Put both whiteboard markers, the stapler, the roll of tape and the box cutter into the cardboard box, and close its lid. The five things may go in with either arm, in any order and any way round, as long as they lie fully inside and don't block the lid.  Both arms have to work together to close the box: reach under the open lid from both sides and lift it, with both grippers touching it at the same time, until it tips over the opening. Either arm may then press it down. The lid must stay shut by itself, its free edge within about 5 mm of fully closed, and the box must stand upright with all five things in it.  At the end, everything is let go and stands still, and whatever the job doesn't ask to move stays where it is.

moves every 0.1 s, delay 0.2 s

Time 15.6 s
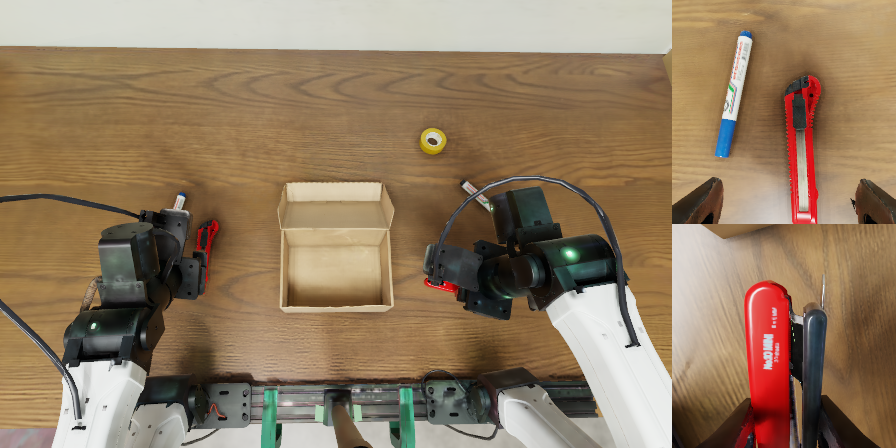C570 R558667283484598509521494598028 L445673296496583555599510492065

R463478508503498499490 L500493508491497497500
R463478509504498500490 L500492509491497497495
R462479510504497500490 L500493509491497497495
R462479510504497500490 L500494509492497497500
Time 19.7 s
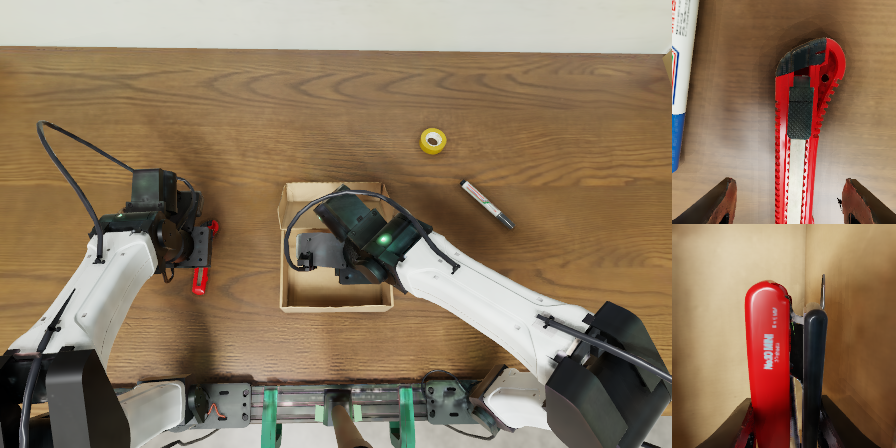C570 R515683300482595525497474597028 L445692302501598520600499500052

R510526493498502497490 L503518486495501501500
R509522494498502497490 L503516486495501501500
R509518494498502498490 L502514486496501501500
R509518494498502498490 L502514486496501501500
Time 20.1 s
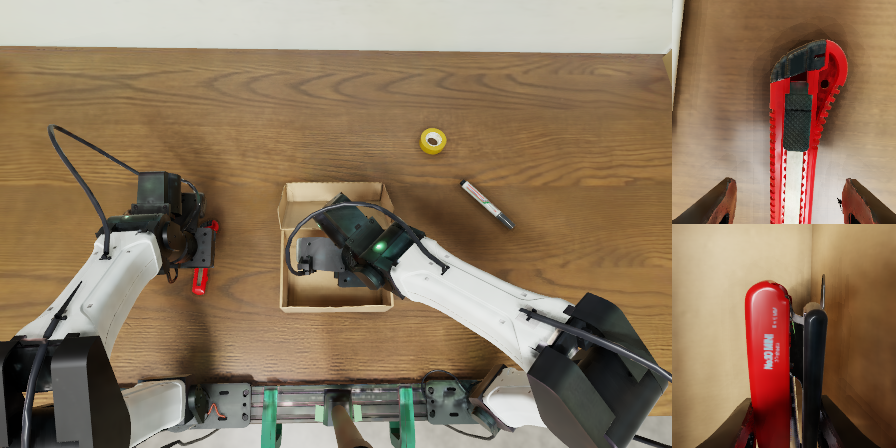C570 R514689300482595526497473596028 L446695302501598520600499500052

R509518493497502498490 L502515486496501501500
R509519493497502497490 L502515486495501501500
R509518493497502497490 L502515486495501501500
R509515493497502498490 L502513486496501501500
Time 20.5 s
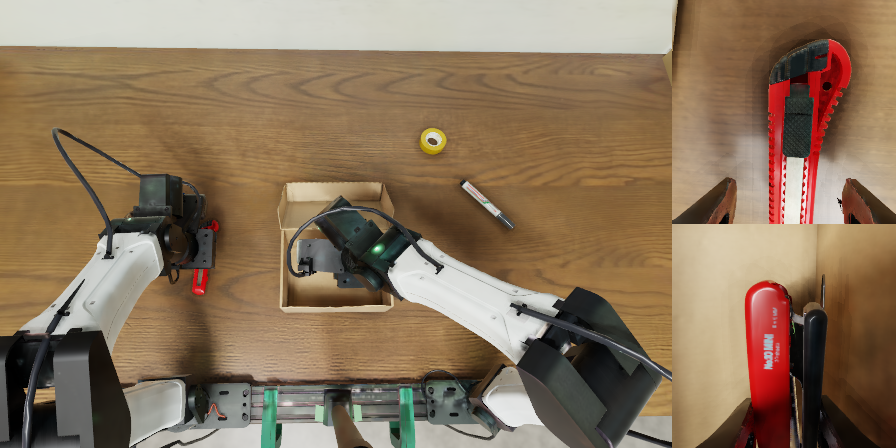C570 R514691300482595526497473596028 L446696302501598520600499500052

R509512493498502498490 L502511486496501501500
R509510493498502498490 L502510485496501501500
R509509493498502498490 L502509486496501501500
R508509493498502498490 L502509486496501501500
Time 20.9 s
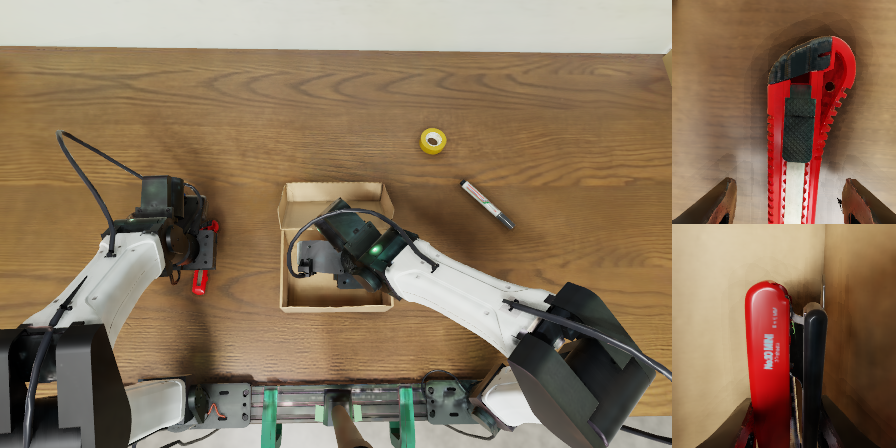C570 R515693300482595526497473596028 L446697302501598520600499500052

R508509493498502498490 L502509486496501501500
R506506495 L502506490497501501500
R504503497 L501503494
R502501499 L500501497
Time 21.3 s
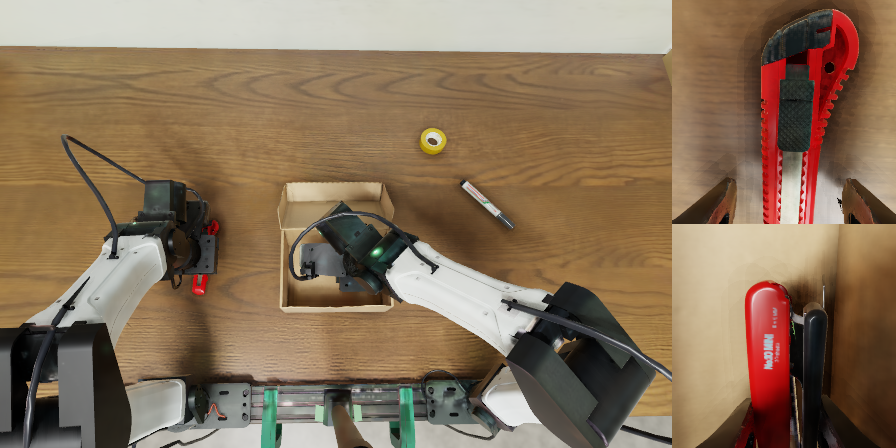C570 R516695299484595525498474597028 L446699300501599517600499500052

R501500499
hold
hold
R500499500500500500521 L500499500500500500460
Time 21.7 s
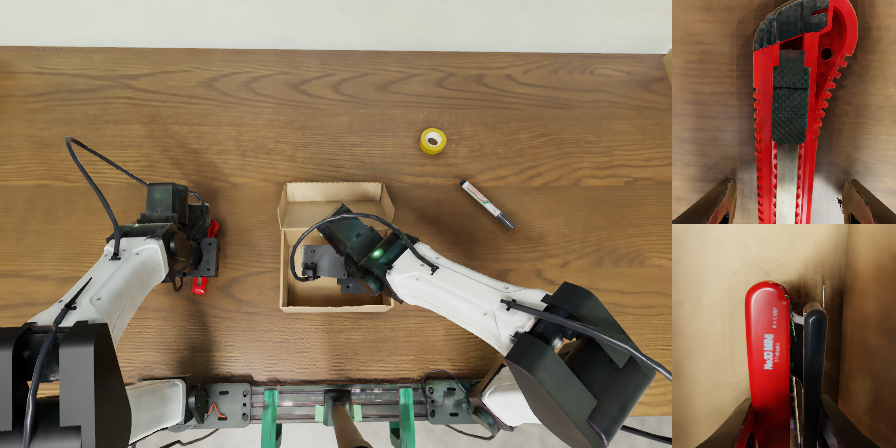C570 R517695298485596525498475597028 L447700299501599516600499499052

R500499500500500500521 L500499500500500500460
R499499500500500501517 L500499500500500500468
L500500500500500500476
L500500500500500500476
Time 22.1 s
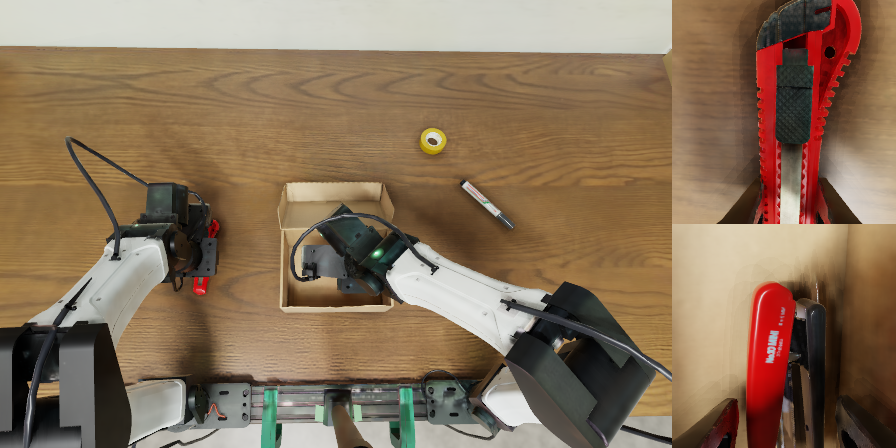C570 R517695298485596525498475597048 L447700299501599516600499499024

L500500500500500500476
R500480500 L500478500500501500490
R500461500 L501457500
R496439504501502502500 L503445507504510501490
R490425511503505505500 L505442520510518501490
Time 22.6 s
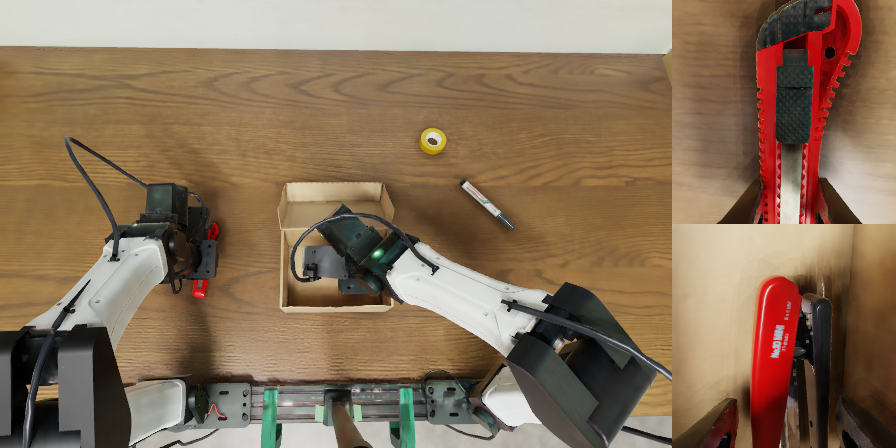C570 R519694296489597521497479598048 L447696293501600508600499500025

R495423513502510506500 L511448515510525501490
R503428512500513506500 L517453509508529501490
R516445514500514506500 L521459506508528501490
R526459517500514507500 L522464506508526501490
